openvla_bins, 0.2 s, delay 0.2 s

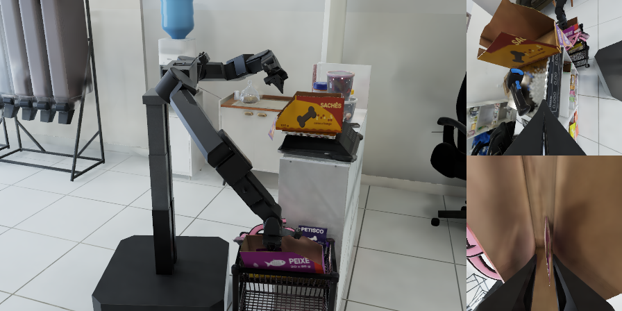R 148 352 1705, 4 83 55, -17 55 -82, 26. L 224 -299 2108, 30 87 -40, -81 45 37, 0. Base. Camera 659, 0 -94 -34

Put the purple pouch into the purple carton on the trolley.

130 107 113 128 129 128 67 128 128 128 128 128 128 0 128 128 128
